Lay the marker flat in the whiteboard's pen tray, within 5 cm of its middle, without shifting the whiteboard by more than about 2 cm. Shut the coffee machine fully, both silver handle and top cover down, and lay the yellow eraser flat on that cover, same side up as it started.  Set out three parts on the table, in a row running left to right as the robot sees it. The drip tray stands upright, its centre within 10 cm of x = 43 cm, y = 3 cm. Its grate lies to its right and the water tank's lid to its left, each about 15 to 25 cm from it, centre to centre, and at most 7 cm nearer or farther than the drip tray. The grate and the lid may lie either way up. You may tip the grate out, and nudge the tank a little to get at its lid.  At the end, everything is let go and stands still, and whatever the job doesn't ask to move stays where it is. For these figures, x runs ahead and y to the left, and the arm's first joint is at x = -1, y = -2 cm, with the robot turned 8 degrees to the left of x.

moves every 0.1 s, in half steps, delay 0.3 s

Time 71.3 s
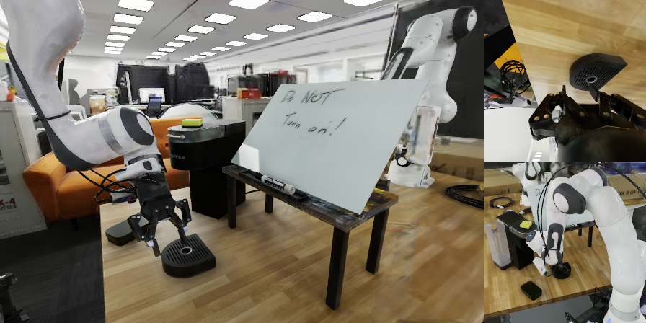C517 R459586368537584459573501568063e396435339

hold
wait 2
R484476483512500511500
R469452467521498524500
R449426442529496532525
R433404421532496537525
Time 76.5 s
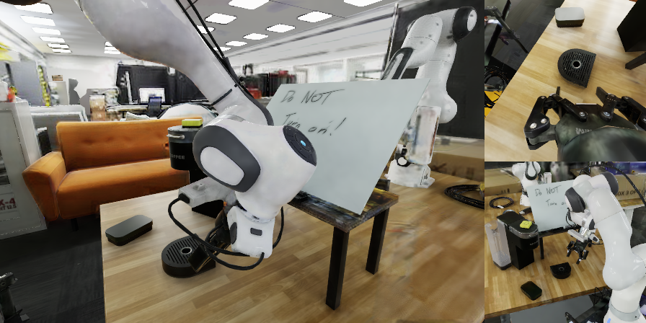C517 R479588364454582534558499581087e425449333

R497494497
R497494497
R495494497
R496494499
R496494499
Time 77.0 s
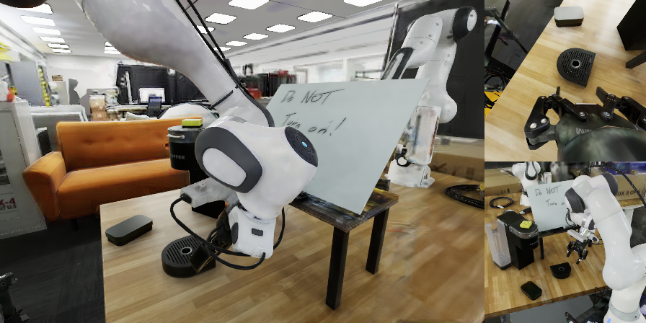C517 R480588365453582534559500581087e426449334

R496494499
R496496499
R496498499
R494498499
R494500499
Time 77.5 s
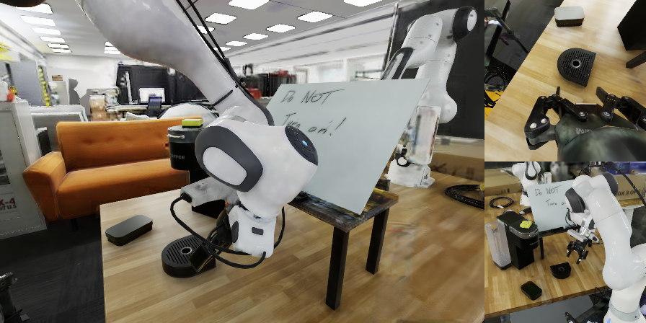C517 R480588365453582533558500581087e426449333

R496500499
hold
hold
hold
hold
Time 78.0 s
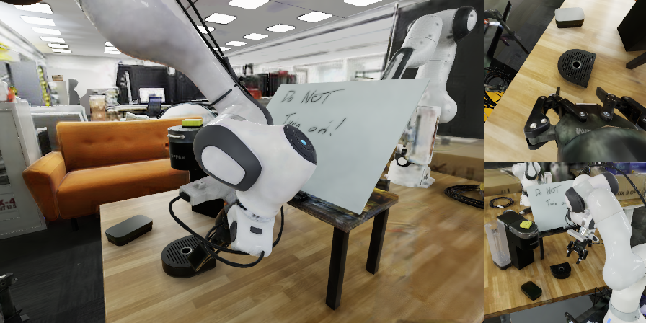C517 R479588365453582534559500581087e425449333

R495520503
R488536505
R486548507
R487554509
R496554509
R499550510
R504546509503504495500
R508538508503502495500
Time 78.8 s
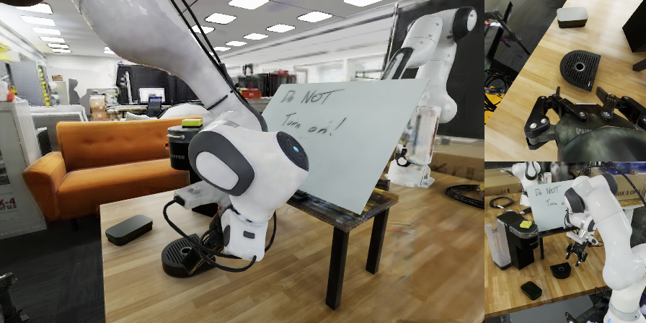C517 R475591365452581532558502581087e425449334

R506536510503502495500
R505534512505502495500
R503534513505500495500
R503532511505500495500
R506530508503500495500
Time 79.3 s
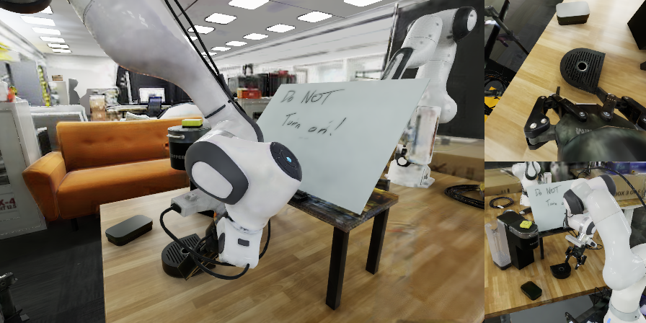C517 R473595366452581532559503581087e426451335

R509526506503500495500
R511524505503500495500
R511524505503500495500
R511524505503500495500
R509522504
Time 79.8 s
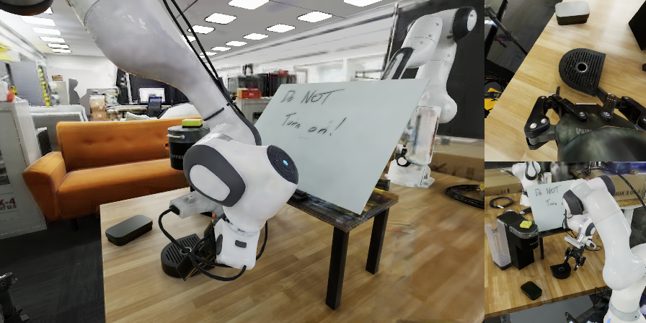C517 R472596367452581532559503581087e426452336

R508516502
R507508504
R507502504
R507498506
R503496503
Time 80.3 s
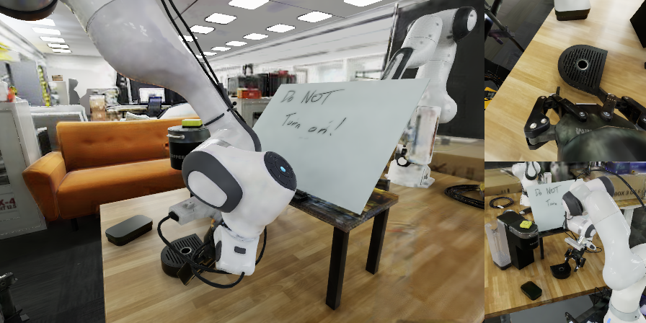C517 R473599367453582533559501581087e426453337

hold
hold
hold
hold
hold
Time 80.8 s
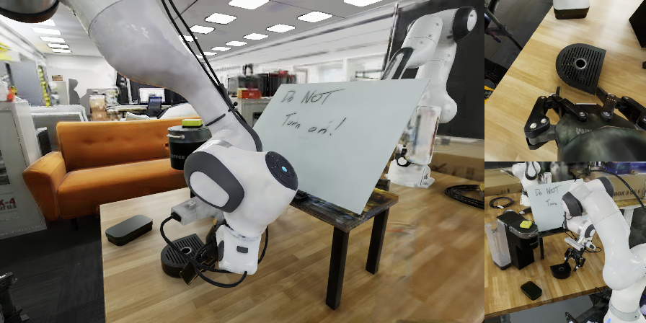C517 R474599368454582533559500581087e426454337

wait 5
R488498505
R478498513
R470498519
R467498523
R467496525
R467494525
R472492522
R475490516
R480488513499506498474
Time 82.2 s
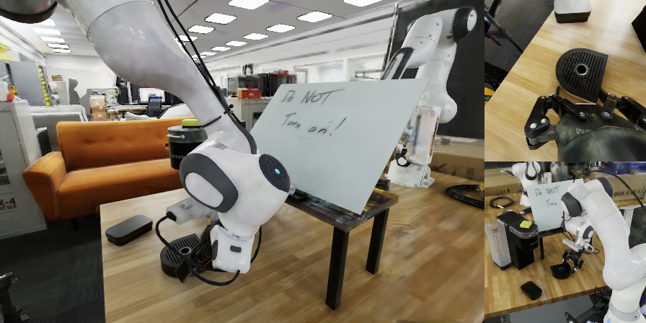C517 R470600370452581533558501582087e425454338

R484488513499506498474
R487488509499506498474
R490488508
R492488506
R492488506
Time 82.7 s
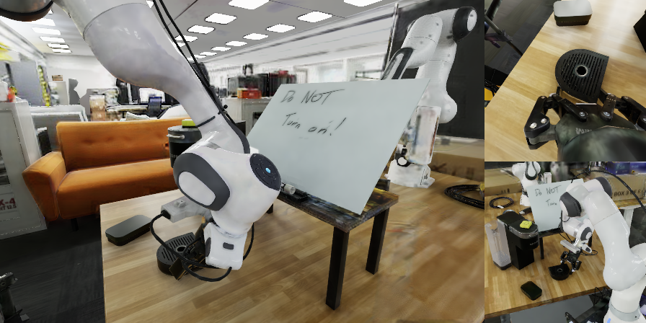C517 R467600372452581533558500582087e424453339

R494454507
R494420507
R497422505
R497440497
R497464489
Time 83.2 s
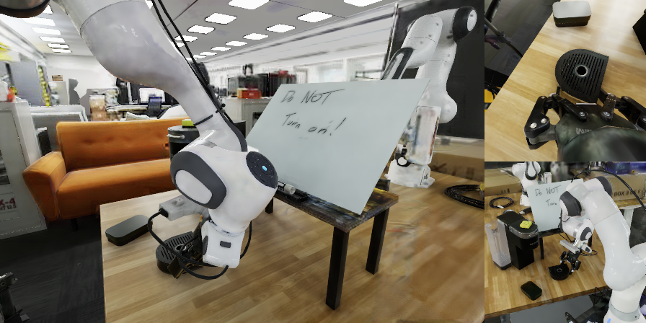C517 R466599373453582534559500581087e423452338

R494486482
R496496483
R498498485496496501490
R501496490
R503496497
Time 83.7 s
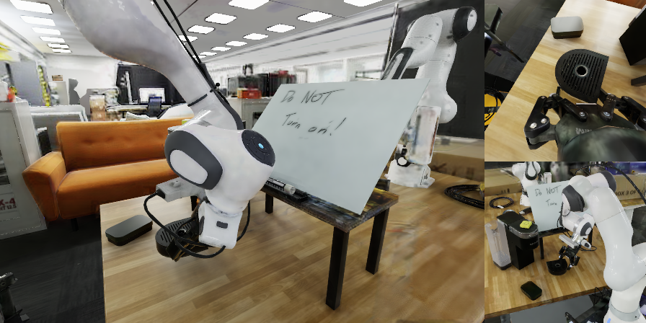C517 R466590375454581536561499579087e420445335

R502494500
R500496502
R500496502
hold
hold
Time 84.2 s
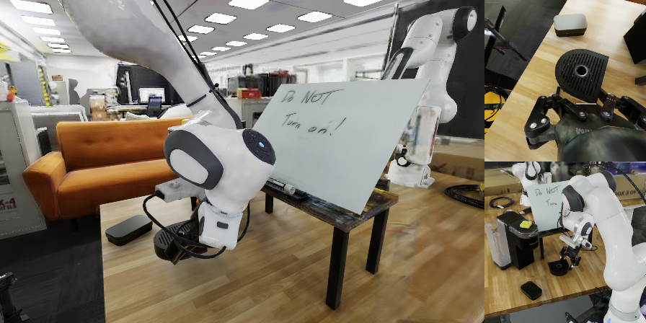C517 R466591373454582534560500580087e420445335

hold
R497468481493502488490
R494438459486506476490
R489410429484508467490
R477392412487510462490
R469386395493512463490
R464390383497512464490
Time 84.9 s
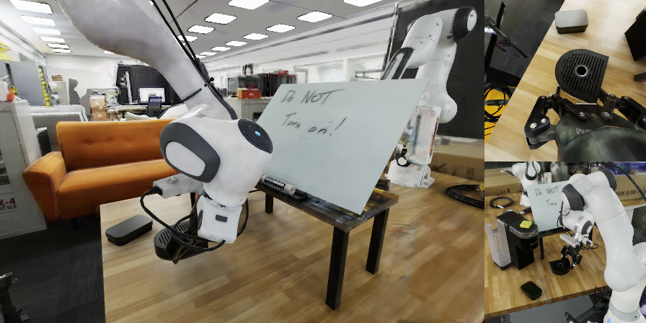C517 R467587369459586530560501580087e416441333

R464396375497512464490
R468402376497510462490
R478414393497510464490
R487426412499510465490
R499436432500510467490
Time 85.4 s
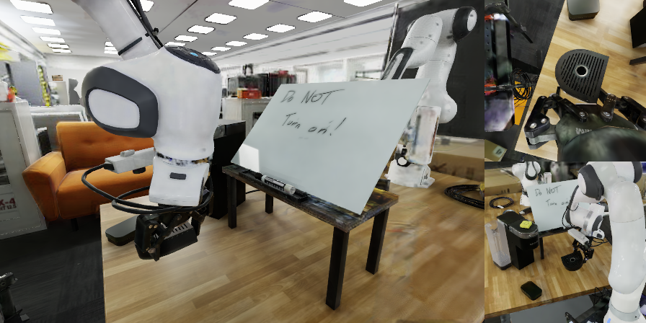C517 R466570348482596521564495577087e401422313

R525452436492510465490
R549464436486510465490
R552476451487508472490
R569494458480508474490
R582508461473508475490
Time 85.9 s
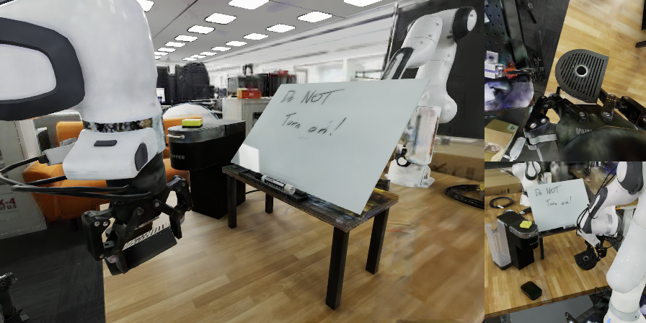C517 R465560328504599512565489575087e392414284

R580514469475506477490
R594526472472506480490
R605534475470506480490
R606536480471506482490
R612542483470506482490
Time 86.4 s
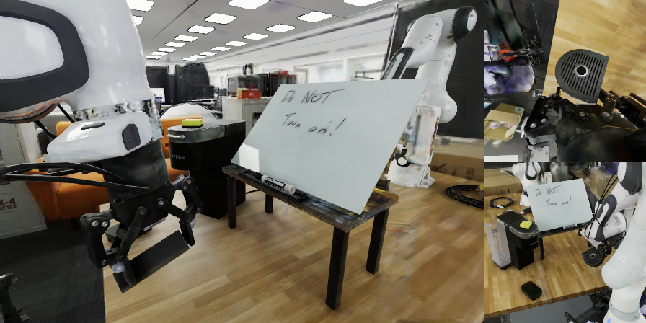C517 R473559321517599499567490574087e391414284

R613546486466506481490
R606544488467506483490
R608548488464506480490
R612550491460506477490
R590540496468504481490
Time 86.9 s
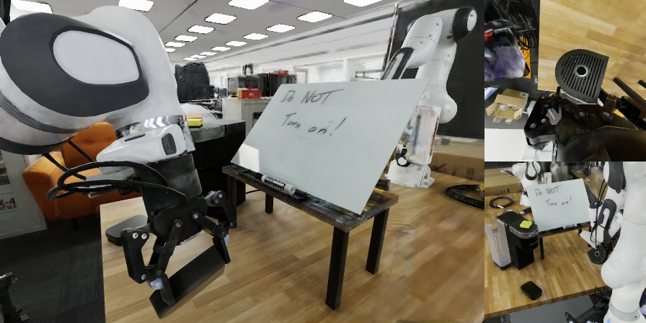C517 R488563316527594481569494572087e401417296

R567536503467502477490
R548530506464502472490
R530522512461500467490
R515518520459500465490
R510516525458498462490
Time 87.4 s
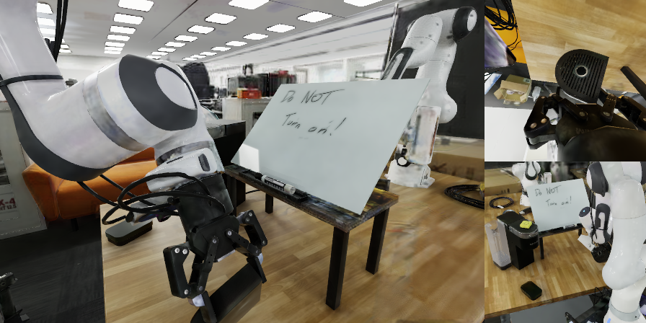C517 R500569314537585463572499569087e410424311

R506514524458498462490
R504510524458496462490
R504510524458496462490
R501508527458496462490
R499510529457496464490
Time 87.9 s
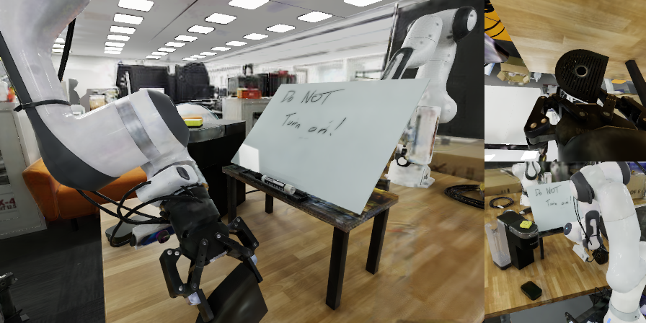C517 R499571317554561443573499568087e407431328

R502514523467498475490e472580594
R504516516479500486490e481562567
R506516508487502495490
R508510500492502498490
R513482491506504510490
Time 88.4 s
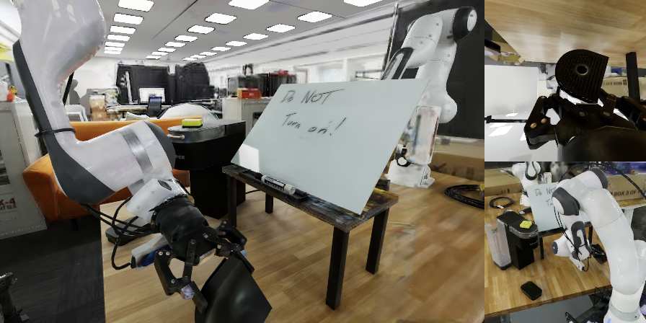C517 R497570321565538434571499570087e403440341

R516456486515504520490
R511460490515502522490
R497472495513500522490
R486490498510498519490
R482506499504496516490
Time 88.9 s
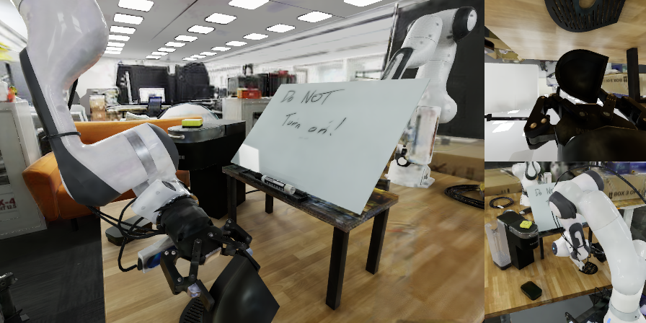C517 R501566320565538434572497569087e401441342

R485514500502496515490
R489514501501496513490
R493510502501496511490
R496506501500498506490
R498502501
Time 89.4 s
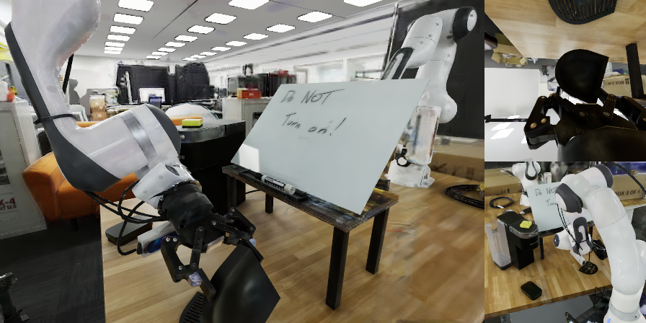C517 R500564320562543435573498569087e402435337

hold
hold
hold
hold
hold
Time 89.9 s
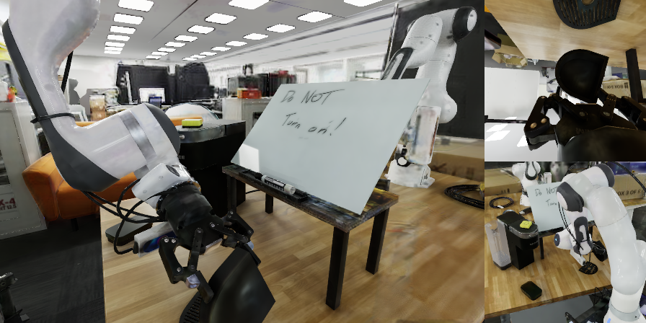C517 R499565320561545436572500569087e402435336

hold
R497498503512500509490
R494498509524502520490
R483496516533504531490
R477492519540506537490
R462490527541508541490
R451492537541508541490
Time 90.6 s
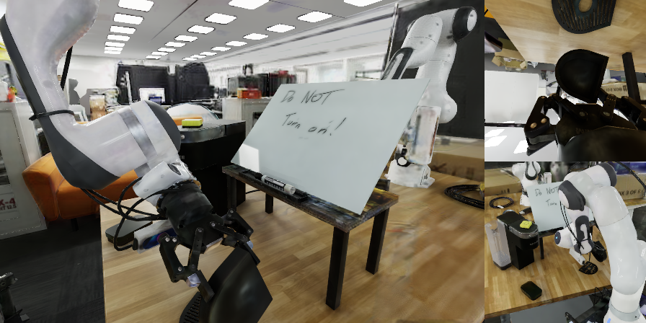C517 R499566321560552439571500570087e403433333

R440496549539508541490
R436500556539506541490
R431506561539506541490
R430508563539506541490
R428510564539506541490
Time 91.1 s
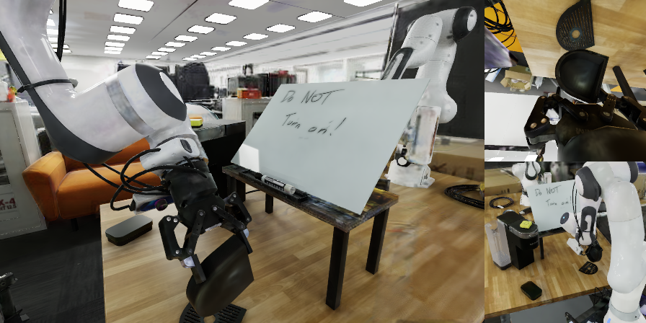C517 R494565327542578453574501568087e404424318

R427514566540506539490
R427520568540506539490
R426524570542508538490
R427534568543508536490
R427542566543508534490
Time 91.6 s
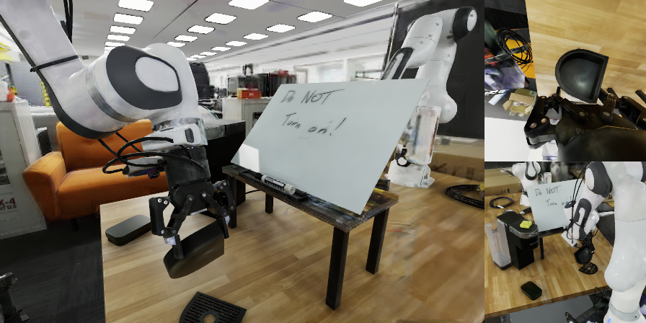C517 R482565340518595474575504566087e403420310

R447536544529506524490
R452544541529506522490
R449556545531506524490
R460554537526506519490
R460568535526508521490
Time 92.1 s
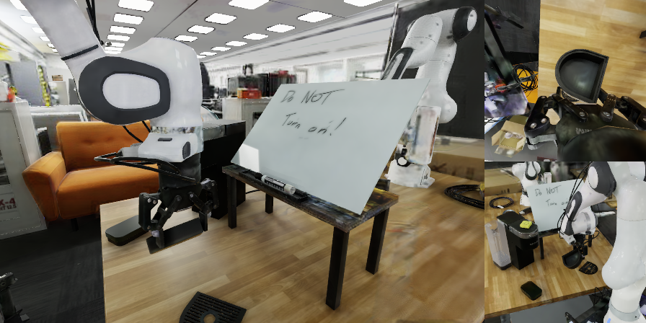C517 R470569352497600498575503566087e403420308

R457580539529508524490
R465572532524508520490
R469584533527508523490
R471592540532508527490
R478580536525508523490
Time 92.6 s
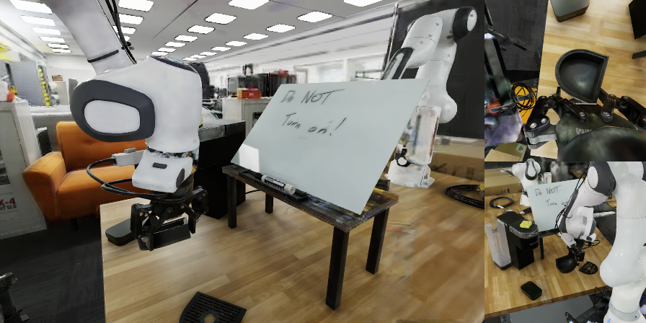C517 R461575359485597518576500565086e408422309

R481586532528508528490
R479588534533508533490
R481588534531508533490
R489592528524508527490
R492574525515508520490
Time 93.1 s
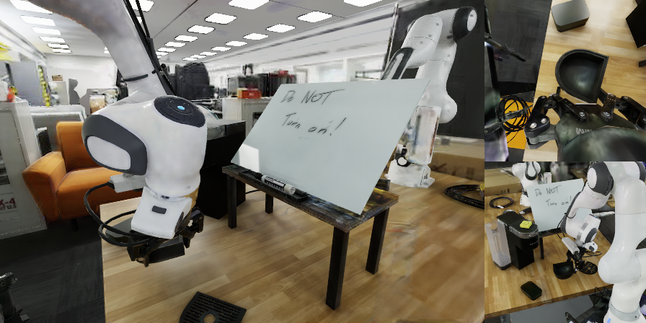C517 R457586362474591533576498565086e419429311

R491554527509508515490
R489542528505508512514
R487538526504508509500
R486532521504508509500
R488532515502508509500
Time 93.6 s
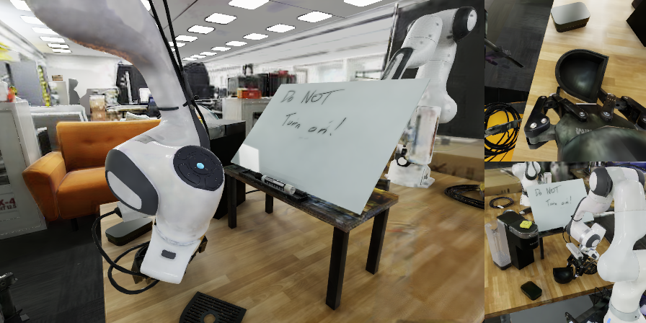C517 R456596363467584543577498564086e431438310

R488530514502508509500
R489528512502508509500
R496526501502508509500
R505526489502508509500
R508488484500506508500
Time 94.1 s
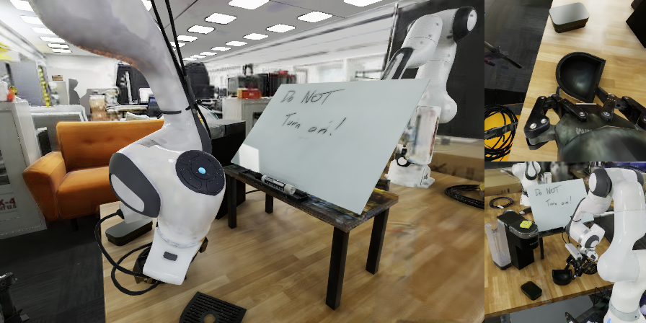C517 R456597365466583544577497564088e432439311

R511448482500504508500
R506408485500504506500
R502378486499504506500
R489400487496504507500
R479434484496504509500
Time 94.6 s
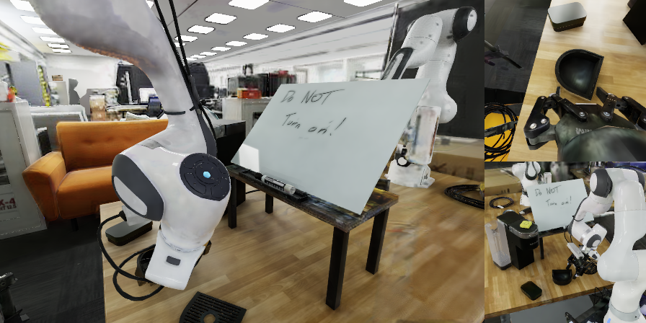C517 R459595363466582545578497563088e431438309

R471472484494504509500
R471496484493504511500
R472506487493504511500
R478506490493504511500
R483504494496504507500
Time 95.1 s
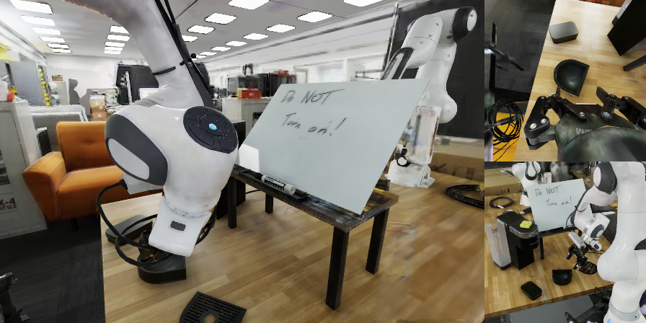C517 R461581363467582547577495563088e423429305

R490502499497504505500
R495500503
hold
hold
hold
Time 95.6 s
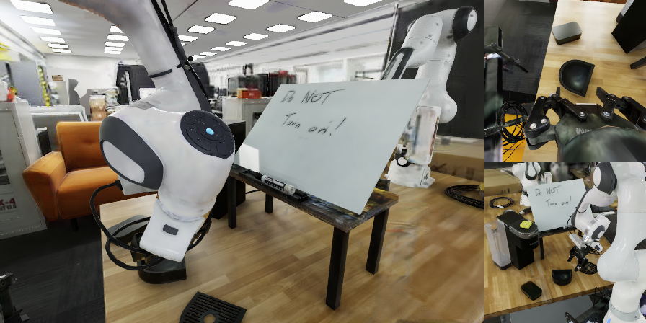C517 R458582361464582545579500562088e423429305

R504498499
R504498499
R504498501
hold
hold
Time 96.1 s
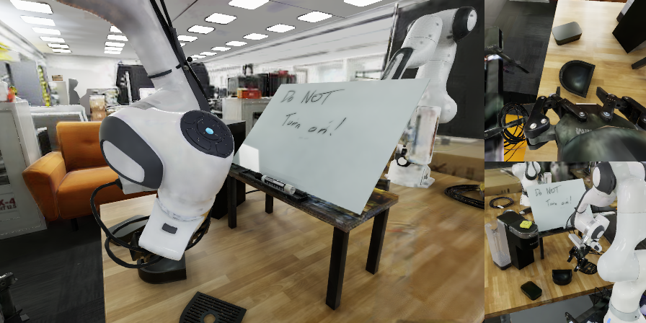C517 R458582361464582545579501561088e422429306

hold
hold
hold
hold
hold
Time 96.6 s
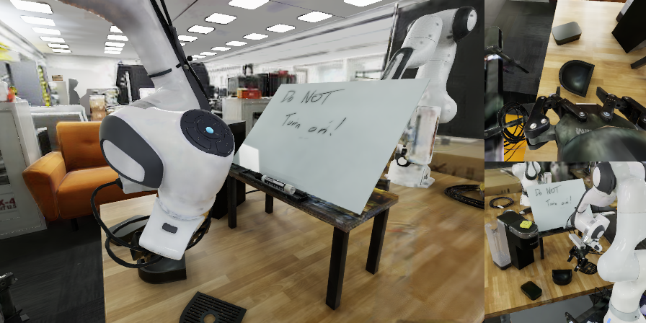C517 R458581361464582545579501561088e422429306

hold
hold
hold
hold
hold
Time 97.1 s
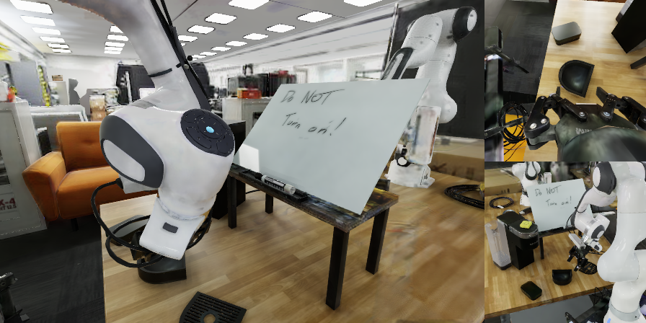C517 R458581361464582545579501561088e422429306

hold
hold
hold
hold
hold
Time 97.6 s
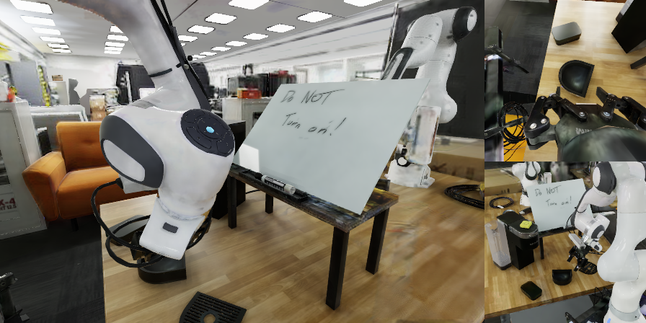C517 R458581361464582545579501561088e422429306

done
